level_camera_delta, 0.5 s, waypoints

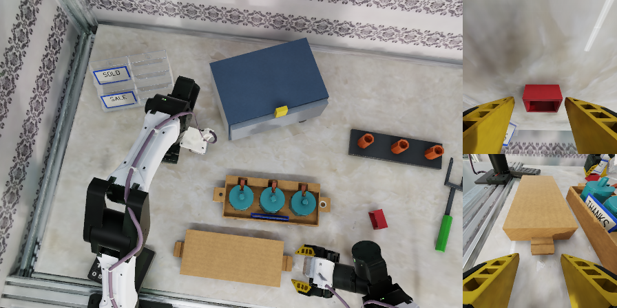R 161 922 -51, -84 52 16, 18 -2 98, 57. L -167 922 264, -25 97 4, -13 1 -99, 69. Camera 946, 0 97 24, 100 0 0

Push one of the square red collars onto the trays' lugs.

R482504508499496500499 L496506497498498500501
